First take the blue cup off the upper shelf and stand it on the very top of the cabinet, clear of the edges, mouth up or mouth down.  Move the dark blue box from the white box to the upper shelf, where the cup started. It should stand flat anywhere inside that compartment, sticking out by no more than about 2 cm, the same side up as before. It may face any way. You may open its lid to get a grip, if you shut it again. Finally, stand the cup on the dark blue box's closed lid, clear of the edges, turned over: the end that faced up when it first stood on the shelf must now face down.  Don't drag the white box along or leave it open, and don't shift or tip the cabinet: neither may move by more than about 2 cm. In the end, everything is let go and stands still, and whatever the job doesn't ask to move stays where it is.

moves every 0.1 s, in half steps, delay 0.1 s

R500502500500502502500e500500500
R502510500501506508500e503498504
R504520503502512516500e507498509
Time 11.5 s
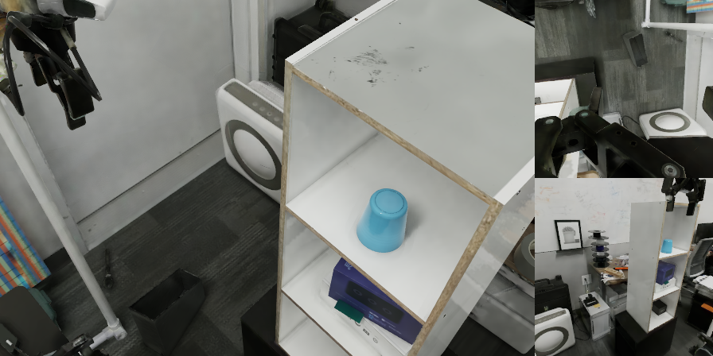C551 R432627378486599503437488577088e389561269

R507532505505522527500e510496515
R513542506507530539500e514496520
R519548511510540548500e519494525
R528550514513548554500e523494527
R538550519516556559500e527494528
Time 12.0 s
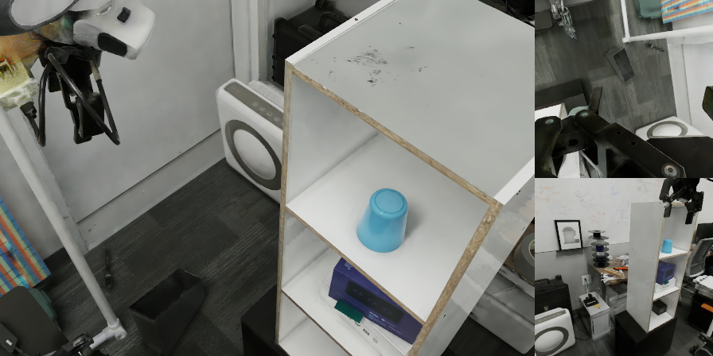C551 R434633379467594509452475584088e392560272

R550546521520564563500e531494528
R564542523524572566500e535494527
R582536521526580566500e537496525
R603532516528586566500e541496524
R625530504528590566500e544498522
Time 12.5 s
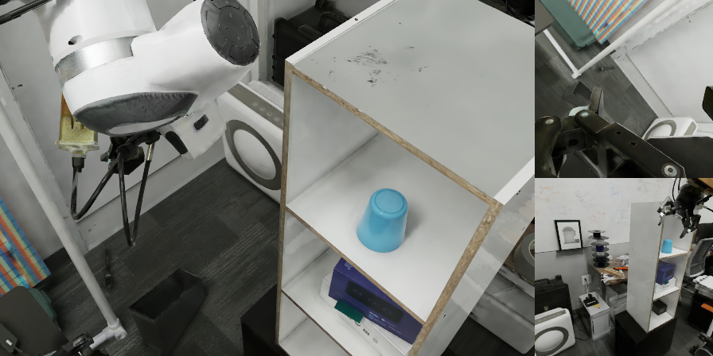C551 R445641383443571540505454589088e399559278

R644530491530596566500e546498518
R663532475530600564500e549500514
R677536455530602562500e549502511
R685542432529602558500e548502506
R686548408527602554500e546504502
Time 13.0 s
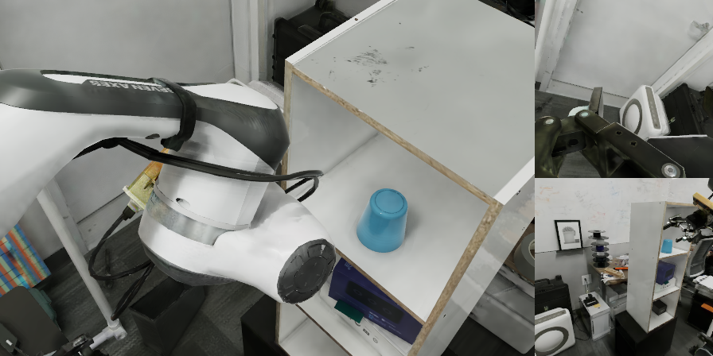C551 R474647380460537584572456554088e408559281

R678554386525600552500e543504498
R667558369524598548500e539504493
R648562356523594543500e536504491
R629562352521586539500e530504490
R604560352518578535500e526504489
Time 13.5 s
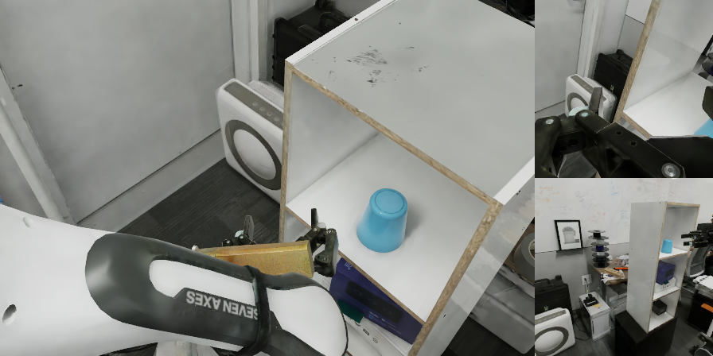C551 R508658357512517598597479491088e418560281

R583556364514568530500e521504491
R562548381513558526500e515504490
R545536405512546520500e509502491
R529524433508532513500e505502495
R515512462505520509500e499500496
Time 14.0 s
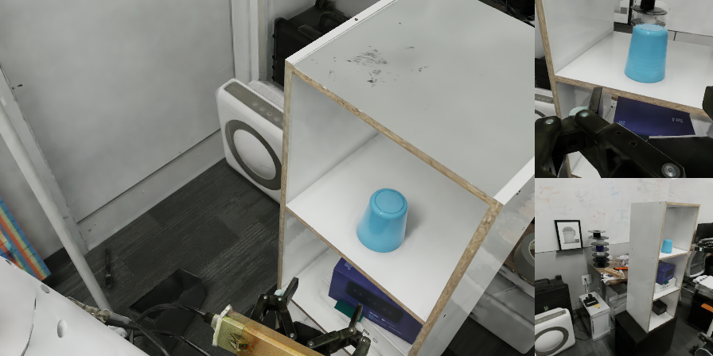C551 R521668336545514588590495456088e423561279

R507504479503512506500
R504498488503508504500
R501496490503506504500
R501496490503506504500
R501496490503506504500
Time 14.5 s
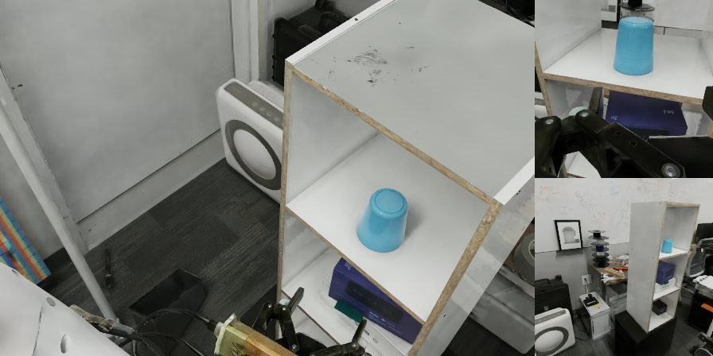C551 R523670332550514586587498450088e423561279

R501496490
R501496492
R499494496
R498494498
R498494500
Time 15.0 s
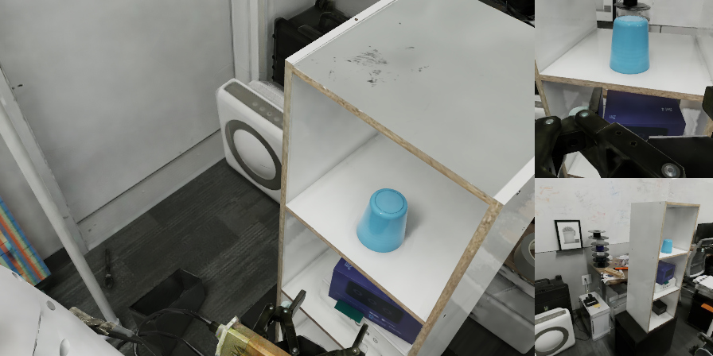C551 R524670331551514585586501448088e423561279

R498494500
R498494500
hold
hold
hold
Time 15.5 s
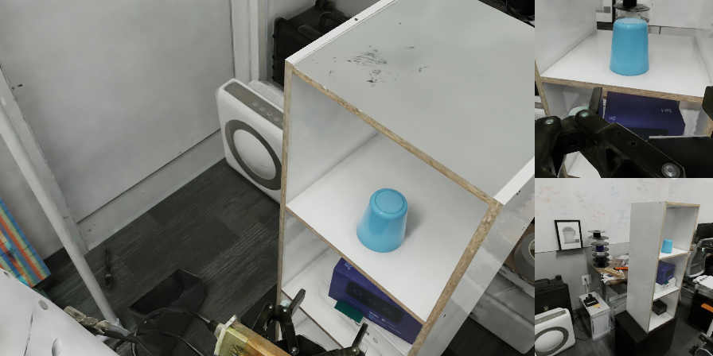C551 R523669331552514585585501448088e422561279

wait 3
R507504511
R511504522
R526506548498498500500
R537510573
R548514593494496501500
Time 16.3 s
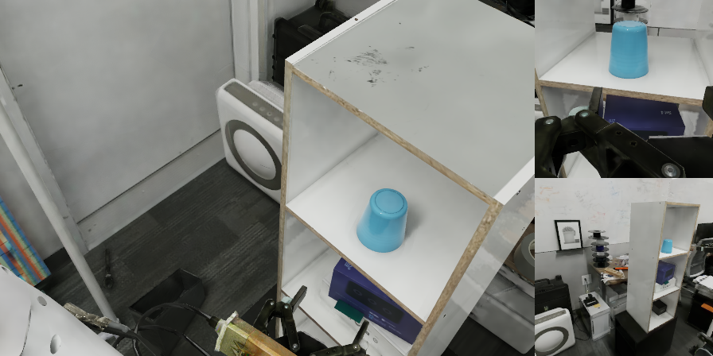C551 R524668332552513584585501447088e422561279

R553520602494496501500
R554524596494496503500
R545526574
R542526562
R539526554
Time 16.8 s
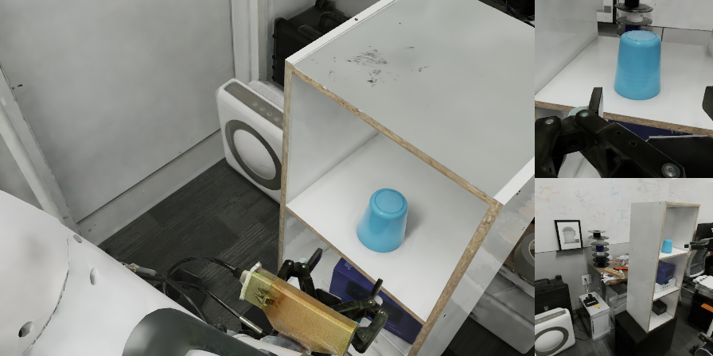C551 R530668347552515584585500448088e426562284

R536524551
R532524549
R528522546
R523522539
R521520537
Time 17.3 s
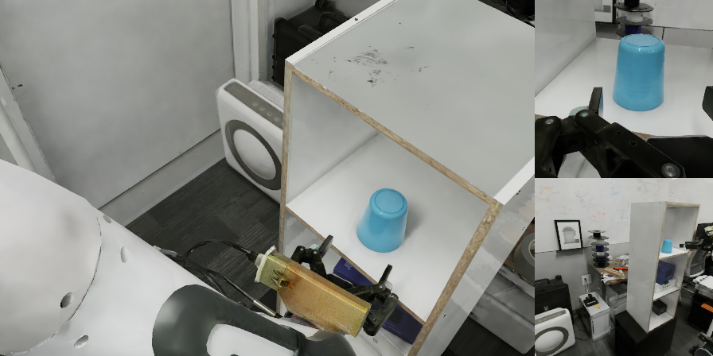C551 R534669352552516584585500448088e430563286

R521520537
R521520537
R519520537
R516520532
R514520528
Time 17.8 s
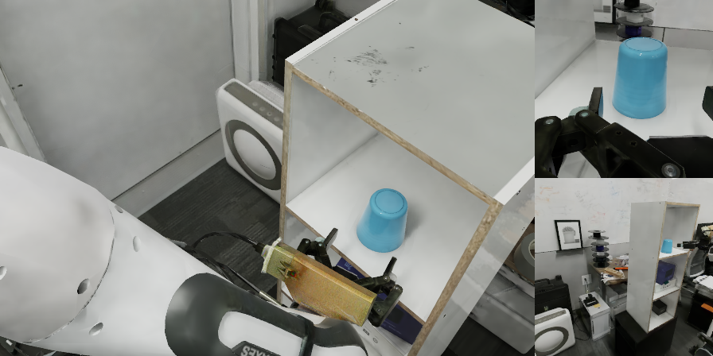C551 R536669355552516584585500448088e432564287

R513520524
R511520522
R509520521
R509520521
R510518519
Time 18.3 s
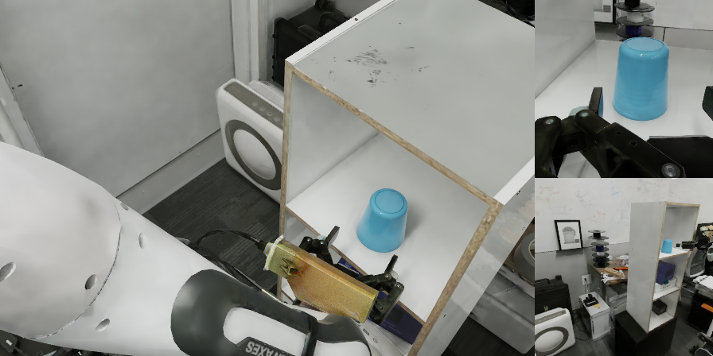C551 R537669356552516584585500448088e432564288

R508514513
R505508505
hold
R500498498
R499494496
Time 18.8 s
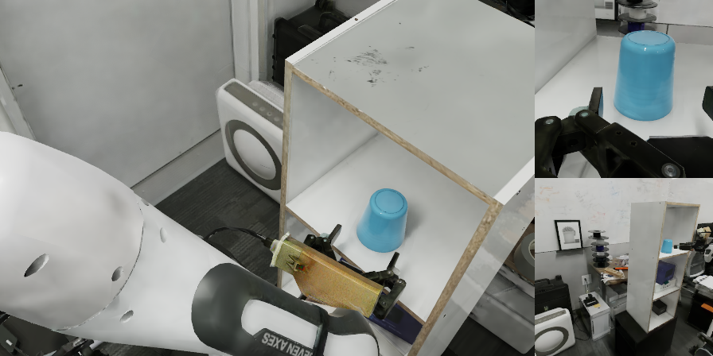C551 R538672359550517585586501449088e436566289

R497494496
R496496497
R496496497
R496496497
R496496497
R496496497
R496496497
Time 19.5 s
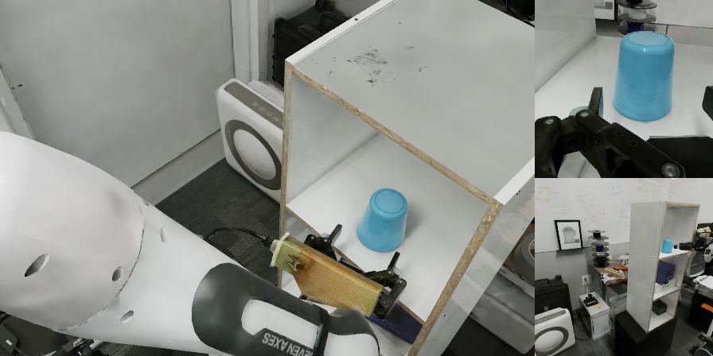C551 R538672359551517585586500449088e436566289

R498498502
R501498506
R508502517
R514506528
R523510539
R530514548
R532520549
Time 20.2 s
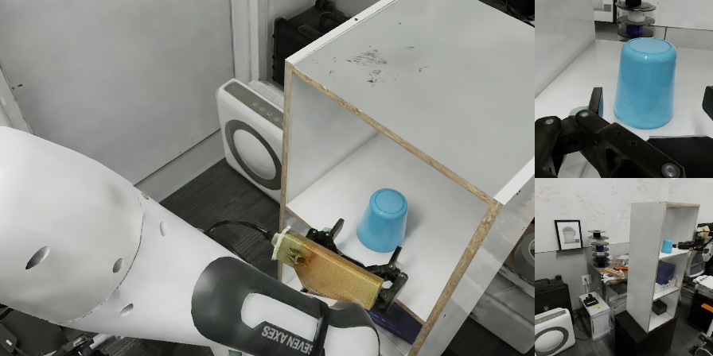C551 R539671361551516584585500448088e436566290

R534524547
R533524543
R533522541
R531520538
R530520536
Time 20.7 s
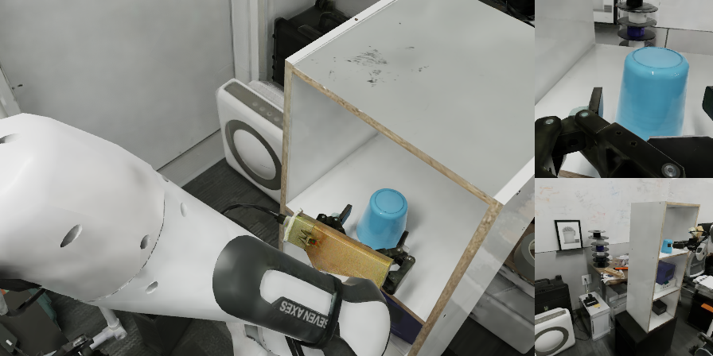C551 R543671368551516584586500448088e439568293

R526520532
R521518525
R519518523
R519518523
R519518523
